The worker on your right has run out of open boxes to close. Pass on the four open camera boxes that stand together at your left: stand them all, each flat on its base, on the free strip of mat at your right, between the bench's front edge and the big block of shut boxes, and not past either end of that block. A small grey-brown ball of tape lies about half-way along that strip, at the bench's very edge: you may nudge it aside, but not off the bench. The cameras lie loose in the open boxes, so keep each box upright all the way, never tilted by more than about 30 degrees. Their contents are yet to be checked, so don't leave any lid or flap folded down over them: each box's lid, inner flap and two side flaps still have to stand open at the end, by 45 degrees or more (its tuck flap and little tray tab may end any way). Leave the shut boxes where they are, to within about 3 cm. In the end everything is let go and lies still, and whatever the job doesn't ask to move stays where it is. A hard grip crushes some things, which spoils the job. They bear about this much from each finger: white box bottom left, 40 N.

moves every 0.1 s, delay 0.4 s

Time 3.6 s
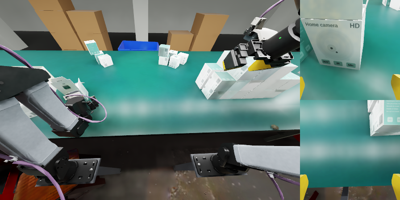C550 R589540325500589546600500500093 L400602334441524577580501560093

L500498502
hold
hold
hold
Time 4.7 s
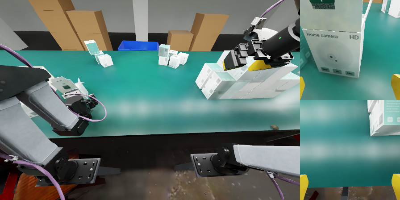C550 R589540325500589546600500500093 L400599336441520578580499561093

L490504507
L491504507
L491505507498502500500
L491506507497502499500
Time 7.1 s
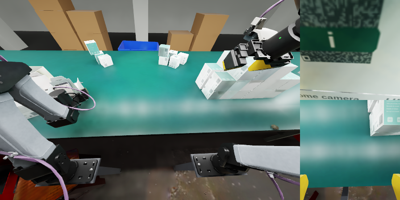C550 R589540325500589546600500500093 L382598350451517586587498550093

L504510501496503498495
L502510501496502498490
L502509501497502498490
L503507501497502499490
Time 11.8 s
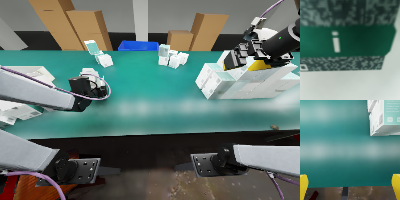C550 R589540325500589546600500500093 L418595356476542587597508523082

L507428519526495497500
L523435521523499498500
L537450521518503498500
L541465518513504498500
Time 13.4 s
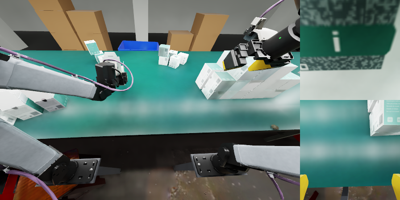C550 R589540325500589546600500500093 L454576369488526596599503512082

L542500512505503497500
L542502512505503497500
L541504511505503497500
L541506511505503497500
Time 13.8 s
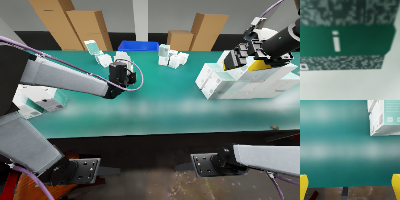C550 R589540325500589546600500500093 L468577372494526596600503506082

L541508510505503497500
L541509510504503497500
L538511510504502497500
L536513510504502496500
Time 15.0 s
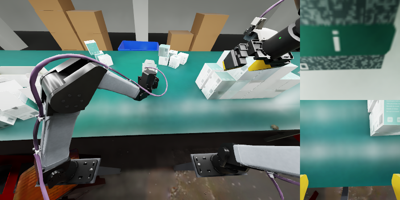C550 R589540325500589546600500500093 L504590378507527596600504492082

L507498506508499493500
L506499506508499493500
L506501505507499494500
L505504504507499494500
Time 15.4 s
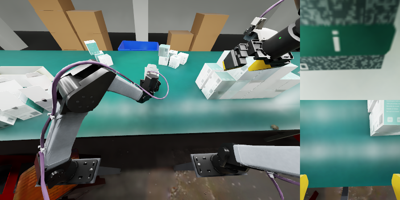C550 R589540325500589546600500500093 L507597378507529596599506491082

L505505503506499494500
L505507503506499495500
L505509502505500495500
L504508502505500496500
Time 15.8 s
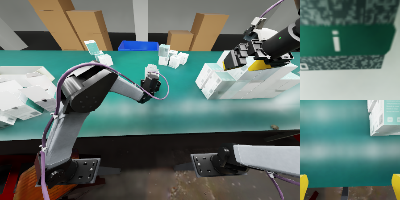C550 R589540325500589546600500500093 L508597379507527596600504492082

L503508502504500496500
L503508501504500497500
L503507501504500497500
L503508501504500497500
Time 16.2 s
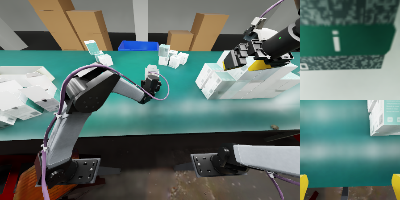C550 R589540325500589546600500500093 L508597379507525597600503493082

L503507501504500497500
L502506501503500498500
L501505500
L501505499
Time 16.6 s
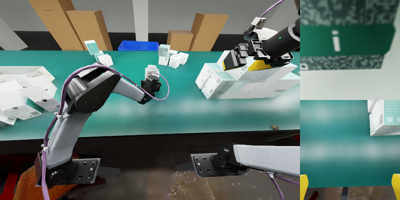C550 R589540325500589546600500500093 L508598379507524597600502493082

L501505499
L501505499
L500505499
L500505499
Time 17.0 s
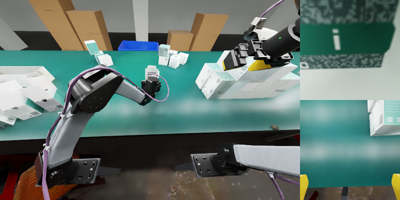C550 R589540325500589546600500500093 L509598380507521598600499494082

L500505499
L500505499
L500505499
L500504499
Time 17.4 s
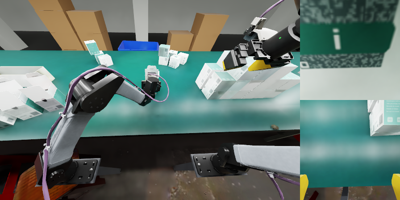C550 R589540325500589546600500500093 L509598380507520598600499494082

L500504499
L500504499
L500504499499501501514
L500504499499501501511
L500504499499501501508
hold
L499498499
L499498499
L498498496
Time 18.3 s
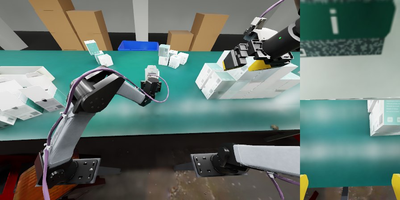C550 R589540325500589546600500500093 L509599380507521598600500493092

L498498493
L497497488
L498493486
L499486484502500498500
L499477484504499496500
L498468482506498494500
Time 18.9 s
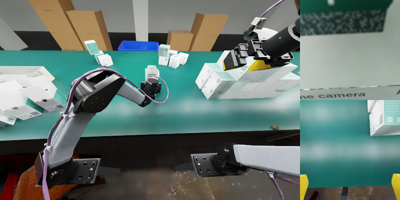C550 R589540325500589546600500500093 L509601379507522597600501493092

L497460481507497493500
L495454479508496492500
L494451478508496491500
R499501501 L485451481509495491500
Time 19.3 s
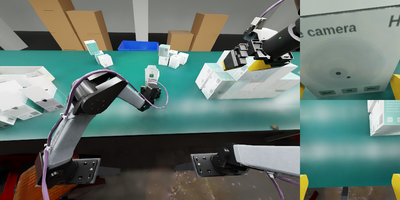C550 R589540325500589546600500500093 L509608372508528596599506489092

R497502502 L476452485509495490500
R493504505502500500500 L465456490509495490500
R489506508 L458458493509495490500
R484509511505502500500 L455459496510496490500
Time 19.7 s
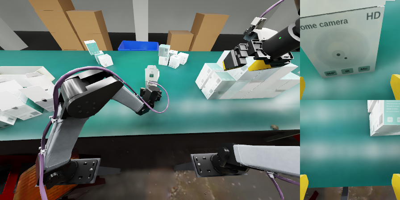C550 R589540325500589546600500500093 L508605364510529595599508487092

R482508514507503500500 L453460498510497490500
R480507517509504499500 L455461499510498491500
R481504519512505499500 L458461498510500491500
R481503520513506500500 L460462497511500492500
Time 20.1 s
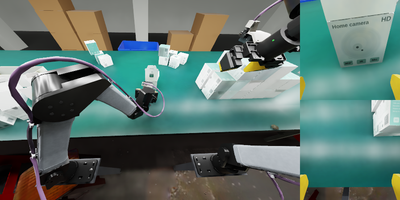C550 R587542326498589546600501502093 L501601358510528596599507488092

R481503520514507500500 L460463497511501492500
R480502521514507500500 L460465496511501493500
R480502521515507500500 L459465496511501493500
R481501521515508500500 L459465496511501493500
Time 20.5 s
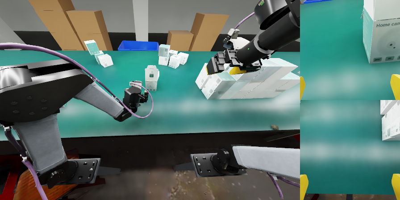C550 R578548330498588547600501504093 L484598355507526596599506491092

R481501521515508501500 L460466496512501493500
R480500521516508501500 L461467495512501493500
R480501521516508501500 L461468494512501494500
R480502520516508501500 L461468493512501494500
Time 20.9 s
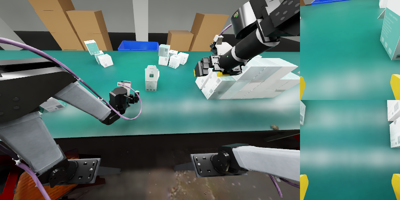C550 R569554334499585553600499503093 L470596353507525597600505492092

R480501521516508501500 L461467493512501494500
R479502521516508501500 L462468493512501495500
R478504521516508501500 L462469492512501495500
R478508521515508501500 L463470491512501496500
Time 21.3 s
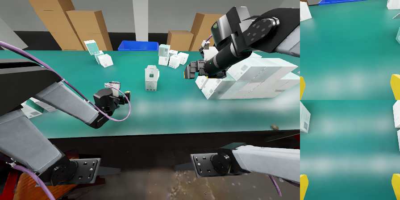C550 R561558338501580560600499501093 L455595350506523597600503493092

R478510521515508501500 L463471490512501497500
R478509520515509501500 L464471489512501497500
R478508520516509502500 L464471489512501498500
R478507519516509502500 L464471488512501498500
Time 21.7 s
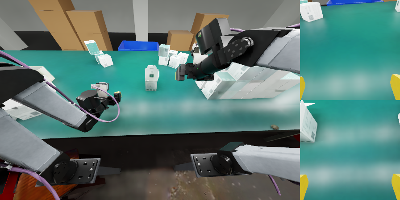C550 R553561342502573568600498499093 L441594347504522597600501496092

R478508518516509502500 L465471487512501499500
R478508517516509501500 L466472486512502500500
R477508516516509501500 L467473485512502500500
R478508515516509501500 L467474485511502501500
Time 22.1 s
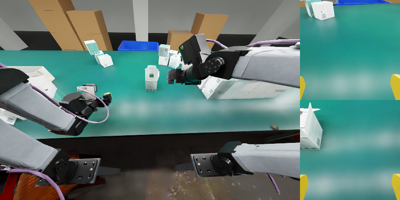C550 R544567345505567574600497496093 L427594343501521598600499500092

R478508514516509502500 L468475484511502502500
R479508513516509502500 L469475483511502503500
R479508512516509502500 L469477482510502503500
R479509511516509501500 L470480481509502503500
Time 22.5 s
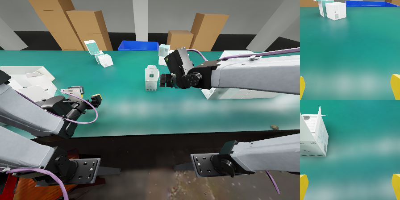C550 R536573348508559580600496493093 L413593339497519598600496504092

R479509510516509501500 L471482480508502504500
R479509508516509501500 L472485480507502504500
R479509508516509502500 L472489479505502504500
R478507508516509502500 L472493480504502504500
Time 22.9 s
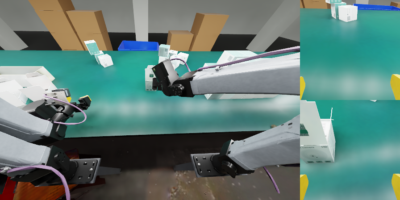C550 R527578351511550586599496490093 L400592333493517598599494508092

R477505508516509502500 L471494480504502504500
R476502508517509503500 L470496482503502504500
R474499509518509504500 L467494483504502506500
R474500508517509503500 L467496483503502506500
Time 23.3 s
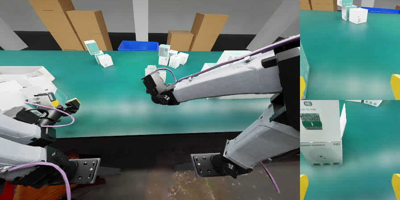C550 R519586352515541590599494486093 L388591326489515598599493512092

R475501508517509502500 L467500482502502505500
R476503508516509501500 L468502482501502504500
R478504507515508501500 L470505482500502502500
R486500506512507501500 L480504488
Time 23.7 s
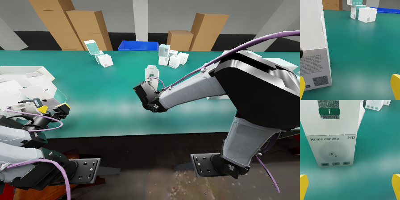C550 R512591353518533593598494482093 L378593320486514598599493516092

R491499506511507501500 L483506490499502500500
R493498506510507500500 L485507492
R492500507509506500500 L482507491
R494502504508505500500 L483506492
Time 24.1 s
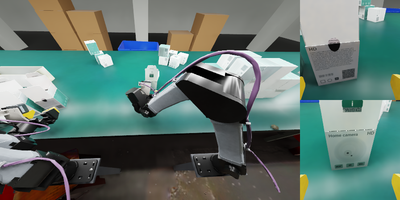C550 R503597355523520595597496477093 L365594313482513598598496519092

R497501504506504500500 L487504496500500500500
R499499504506504500500 L490504498
R500499505505503500500 L490503499
R501500506504503500500 L488502499
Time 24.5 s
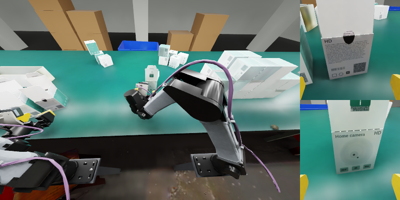C550 R500598357526513596596498474093 L360597311482514598598496518092

R502501505503503500500 L489500499
R502501505503503500500 L492500501
R503501505503503500500 L495501503
R504502505502503500500 L495499503
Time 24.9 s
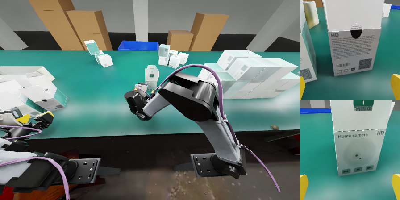C550 R499599358527510596596498473093 L357599310483514597598496518092

R504502505502503500500 L494497502
R505501504502503501500 L494495502
R504501504502503501500 L495495501
R504502503501503500500 L495495501
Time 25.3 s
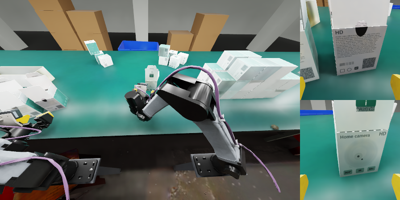C550 R498599358526508596596498474093 L356600311482515597598495518092

R504503503501503500500 L495495501
R504503503501503500500 L496496501
R503502502 L498497501
L499498500
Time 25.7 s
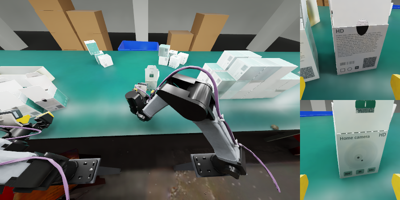C550 R499598359527507596596499473093 L356601311483515597598495518092

L499498500
L499498500
hold
hold
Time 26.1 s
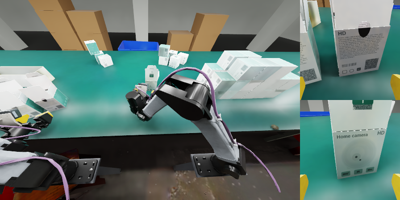C550 R500600360529507595596499471093 L355600311482514597598496518092

hold
hold
R499498502497500500500
R498496505495500501500
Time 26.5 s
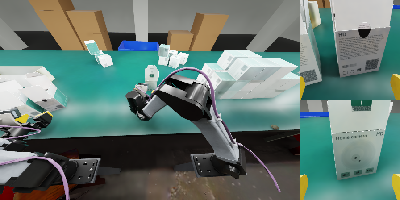C550 R500599360530506595596499470093 L354600311482514597598496518092

R499494509493500501500 L498500505
R502492513493499501500 L497500511
R505490514494499502500 L499501515
R505487513496498502500 L500502515
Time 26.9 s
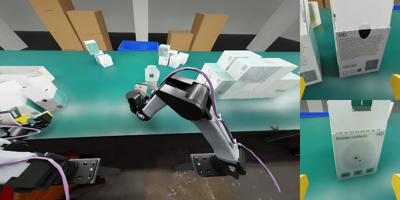C550 R499599360530507595595500470093 L354600311482514597598496518092

R504484512498497503500 L501502513500497500500
R503482511499496504500 L500501512500497500500
R503481511499496504500 L500501512500497500500
R504480511500496504500 L500501512500497500500
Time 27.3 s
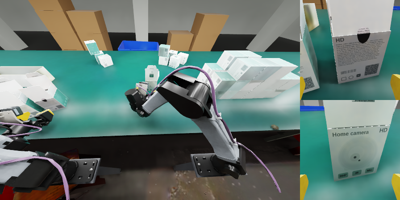C550 R501602363533512594595496468093 L355599315484513598599497516092

R505480510500496503500 L500501513500497501500
R505480510500496503500 L500501513500497501500
R505479510501496504500 L499500513500497501500
R505479510501496504500 L498500512500496501500
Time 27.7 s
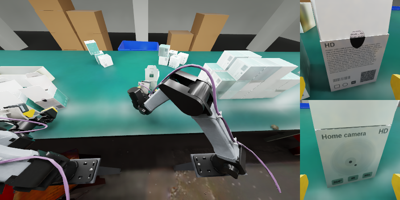C550 R504603367533513593594496467093 L356600319484513598599496516092

R505479510502496504500 L498500512500496500500
R506479510502496504500 L499501512500497500500
R506480510502496504500 L499501513500497500500
R509480510502497504500 L499501513500497501500
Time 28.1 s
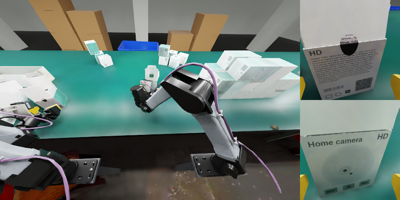C550 R507603370533514593594495467093 L358600324485513598599496516092

R508481511502496503500 L499500514
R506481512502496503500 L499500514
R500481513502491503500 L493500512500494500500
R495482513502489503500 L489502509500491500500
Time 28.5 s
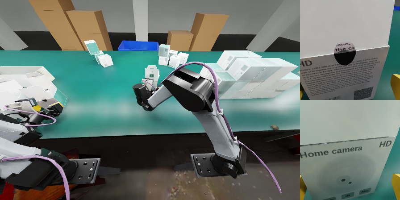C550 R509602373532515594595496468093 L358600328483513598598496518092

R493483511502488503500 L489502506500491499500
R490484509501487503500 L488501505500489500500
R489485507501486503500 L487500504500488500500
R489486506501485503500 L487499504500488501500
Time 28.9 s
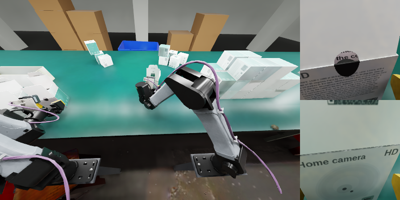C550 R511602377529515594596496471093 L358600332481513597598497520092

R490486506501485503500 L488499505500488501500
R491485506502484503500 L489499505500487501500
R492483504502486504500 L490499505500488501500
R493482502502488504500 L491498502501490502500
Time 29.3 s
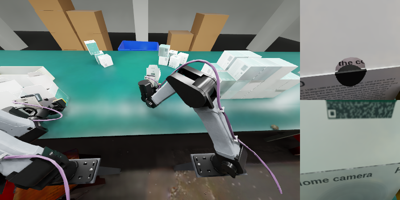C550 R511601380523515596597496477093 L356601334474514596596496526092

R492480500503491504500 L492498499501493502500
R492478499503493504495 L492497497501495502495
R493477498503494504495 L494497498501496502495
R494478498503495504490 L495496499501497502490
